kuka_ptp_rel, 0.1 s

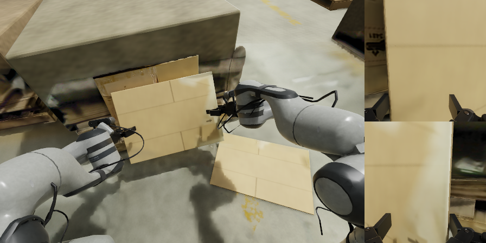R joints 16 14 6 -113 93 153 -92, 670 -67 301, 51 69 -51, 65 -70 -30, 88. L joints 13 -18 -16 -149 -118 161 103, 542 365 299, 80 -28 -52, -13 -94 31, 88. Camera -15 7 1012, 64 9 -76, 5 -100 -7

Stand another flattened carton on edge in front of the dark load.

R: PTP_REL {A1 0.36, A2 1.49, A3 0.55, A4 2.07, A5 3.34, A6 0.42, A7 -4.18}
L: PTP_REL {A1 1.86, A2 0.13, A3 0.49, A4 -0.12, A5 -2.37, A6 -2.62, A7 4.95}
L: GRIP(87.9)
